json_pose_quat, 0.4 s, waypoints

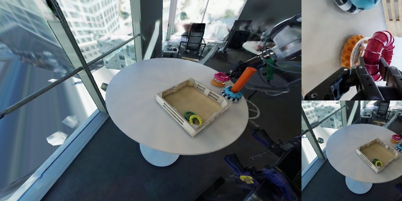R 618 -283 69, 37 69 -62, 32 53 78, 26. Camera 344 473 449, 61 -34 -72, -48 -88 1
{"arm": {"position": [0.618, -0.283, 0.069], "rotation": [0.099, 0.235, 0.870, 0.422], "gripper": 0.026}}

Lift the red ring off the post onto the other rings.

{"arm": {"position": [0.623, -0.288, 0.069], "rotation": [0.116, 0.242, 0.867, 0.420], "gripper": 0.015}}
